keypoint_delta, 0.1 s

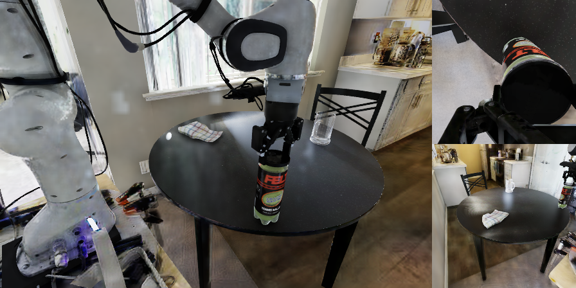R 150 290 466, 0 100 -2, 87 1 49, 77. Camera 503, -1 47 88, 100 1 0

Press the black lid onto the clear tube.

R498507501533501523464500484
